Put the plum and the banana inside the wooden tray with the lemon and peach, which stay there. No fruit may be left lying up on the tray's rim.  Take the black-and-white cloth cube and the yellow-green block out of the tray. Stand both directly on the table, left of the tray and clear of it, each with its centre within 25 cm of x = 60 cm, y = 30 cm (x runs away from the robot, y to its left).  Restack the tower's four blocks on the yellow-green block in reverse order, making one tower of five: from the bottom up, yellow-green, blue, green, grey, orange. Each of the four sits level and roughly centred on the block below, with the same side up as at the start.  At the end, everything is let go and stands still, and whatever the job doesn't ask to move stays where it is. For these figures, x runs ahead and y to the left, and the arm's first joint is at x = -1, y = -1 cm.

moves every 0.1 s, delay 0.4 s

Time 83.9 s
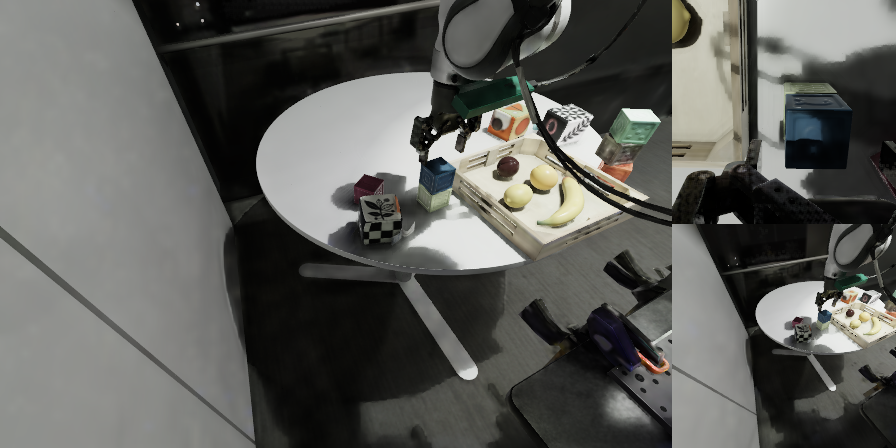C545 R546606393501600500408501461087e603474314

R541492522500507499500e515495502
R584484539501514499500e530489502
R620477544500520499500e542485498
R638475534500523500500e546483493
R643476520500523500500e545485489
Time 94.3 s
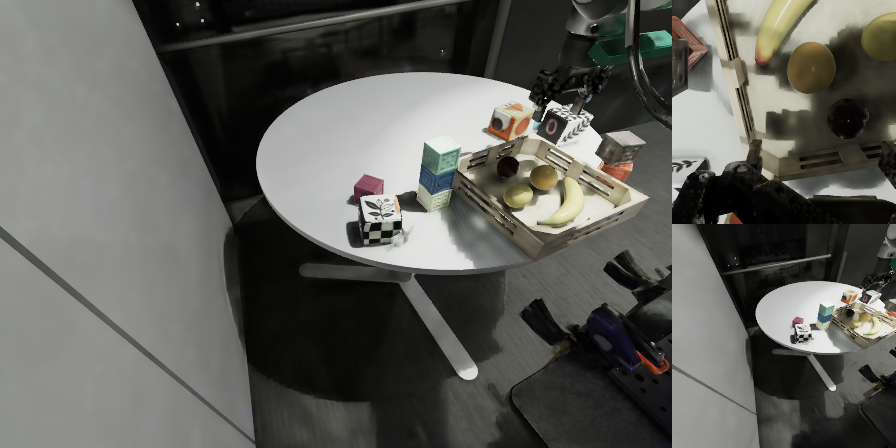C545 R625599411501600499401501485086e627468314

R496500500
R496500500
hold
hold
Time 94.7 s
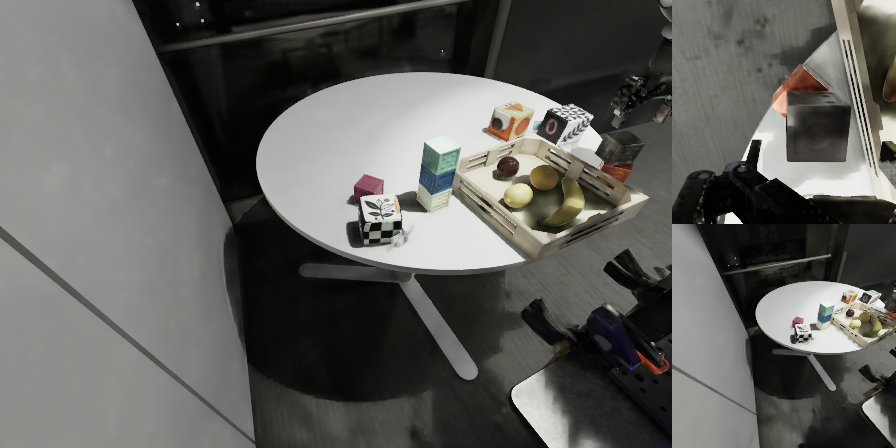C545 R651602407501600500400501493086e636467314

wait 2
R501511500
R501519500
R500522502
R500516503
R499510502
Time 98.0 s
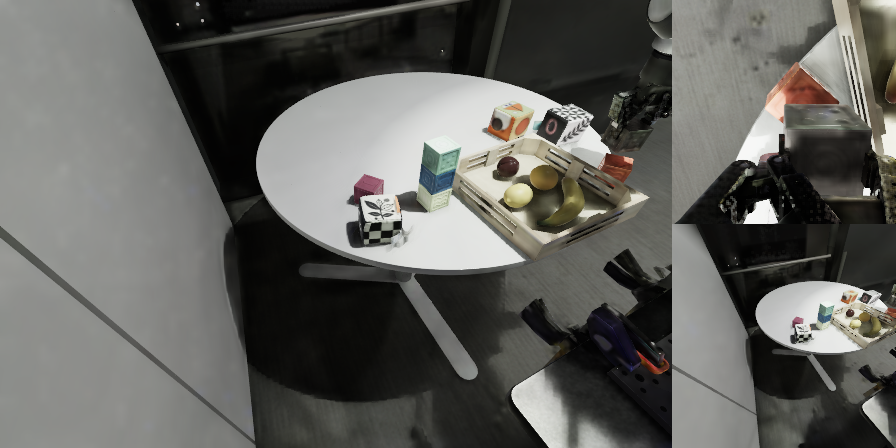C545 R649605408500600500400500492049e636469317

R500497501
R500498500
hold
hold
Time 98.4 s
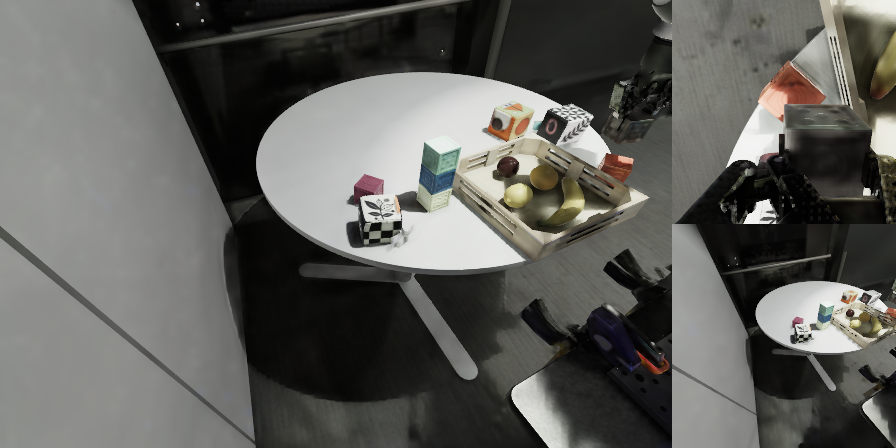C545 R647602408501600499400501492049e635467314

hold
R489498502500499500490e497499499
R458492508500496500490e488499499
R416484512500493500490e476499497
R381477508500491500490e467498495
R366474496500489500490e464498491
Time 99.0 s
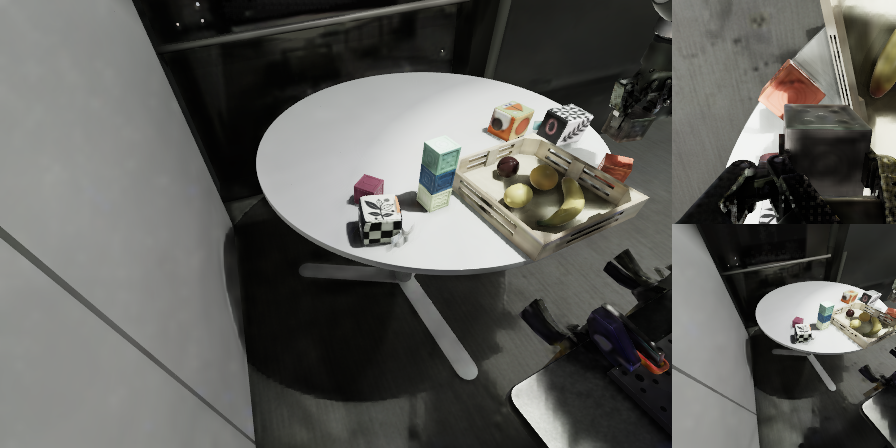C545 R647601408501600499400501491049e634467313

R363473481500488500490e464499488
R369474467500489500490e467499486
R386476459500491500490e472499485
R416481461499493499490e480500487
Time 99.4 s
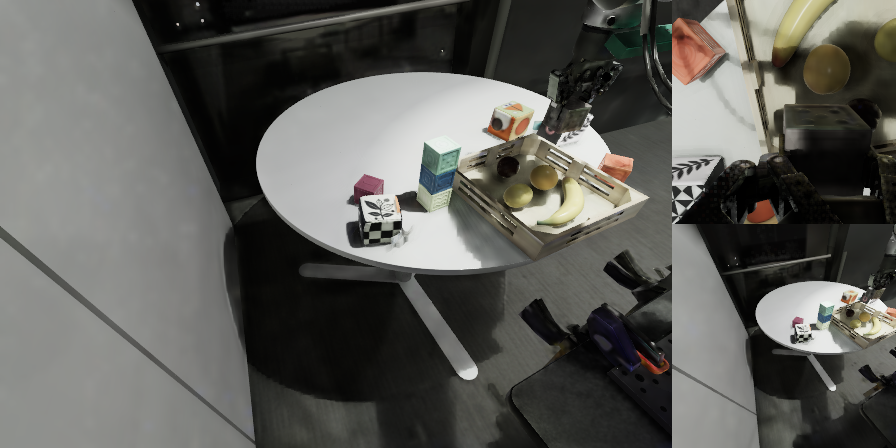C545 R607594411501600500402501479049e624467312

R453488476499496499490e488500493
R486496494e496500498
R502501503
R502502502
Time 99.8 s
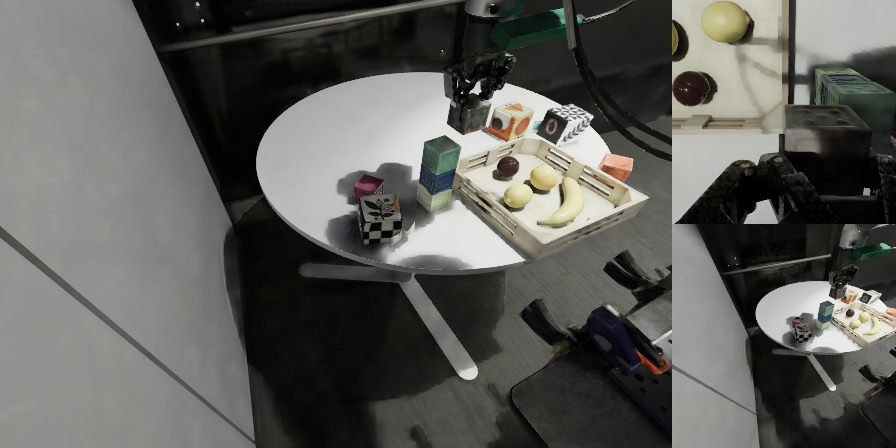C545 R550582394501600500408501462049e611466306

R497501499
R498501500
hold
hold
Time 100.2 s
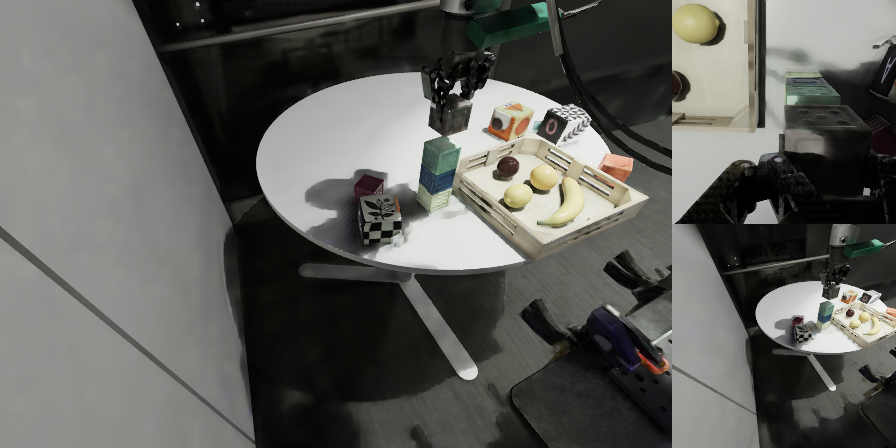C545 R547581393502600500408502461049e608466304

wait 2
R500506500
R500512500
R500514500
R500510500
R500506500
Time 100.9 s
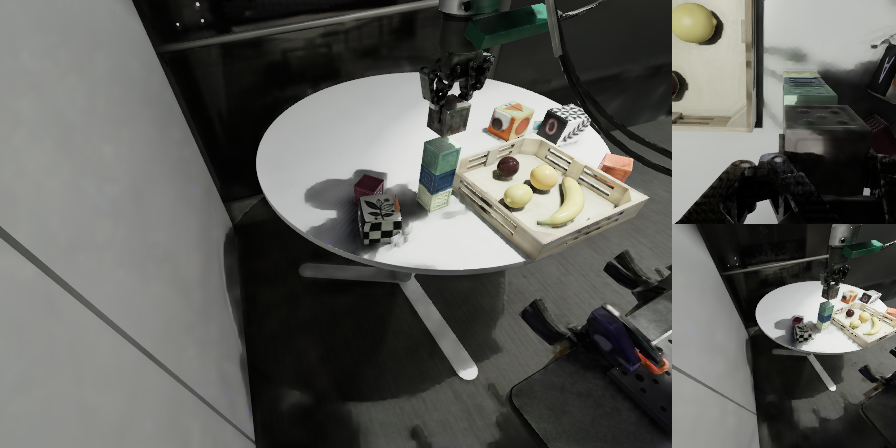C545 R546581393502600499408501461049e608466305

R500504500
R500506500
R501506500
R501507500
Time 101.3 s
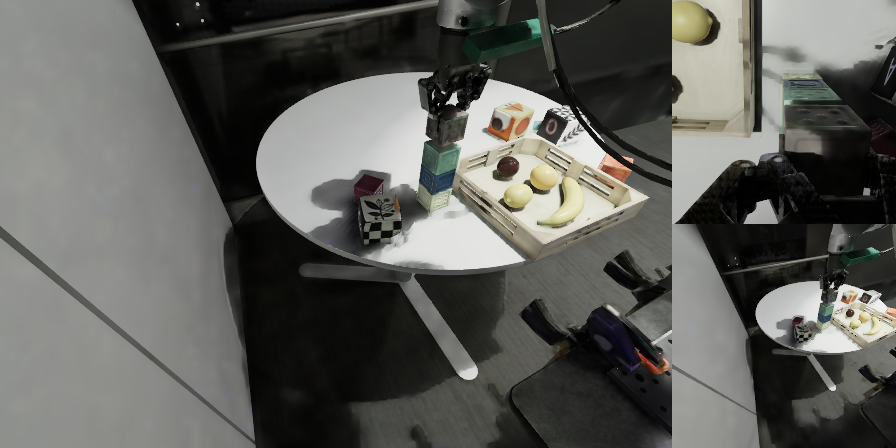C545 R546586393501600499408501461049e607468306

R500505500
R500502500
hold
hold
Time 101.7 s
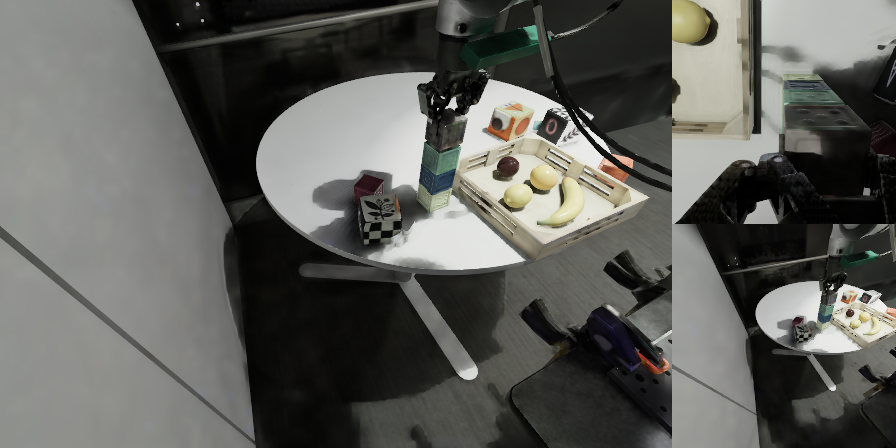C545 R546588393501600499408501461049e606468307

hold
R500500500501500500538
R500499500501500500538
R501499499500500500538
R501498499500500500531
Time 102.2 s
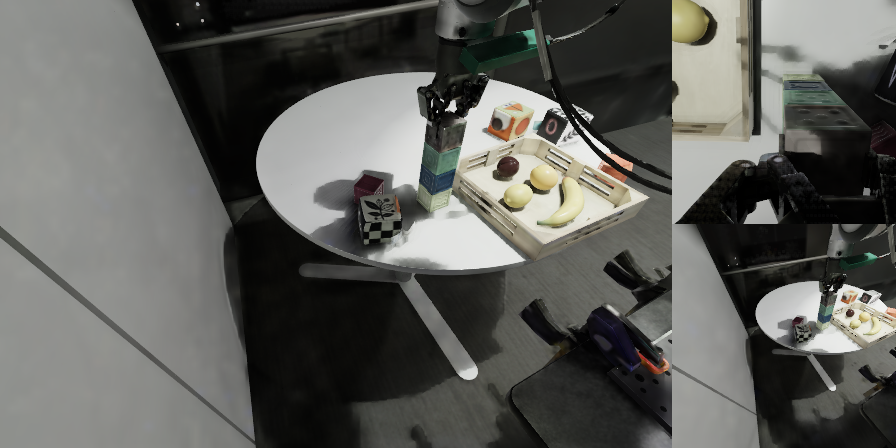C545 R546589393501600499408501461049e606468307

R501489499500500500522
R500479500500500500513
R501459499499500500505
R500448500
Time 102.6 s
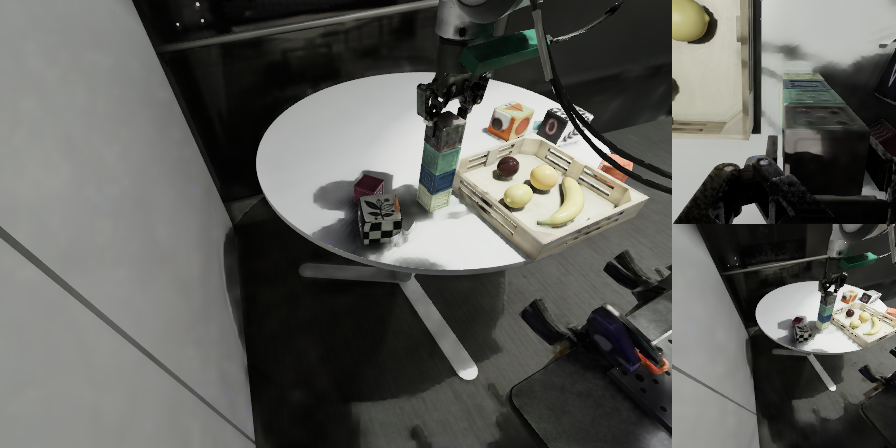C545 R546589393501600500408501461069e607468307

R503457501
R506474502500502500500
R504495503
hold
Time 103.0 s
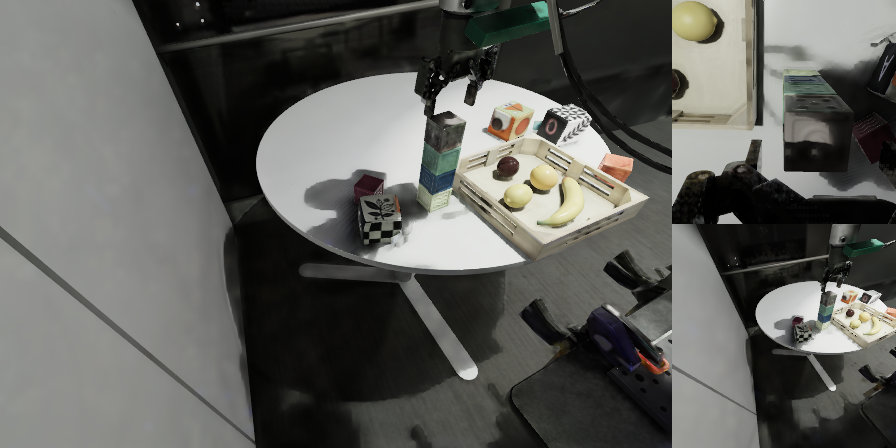C545 R546577393501600500408501461087e609466304

hold
hold
hold
R510506507500503500500e501501504
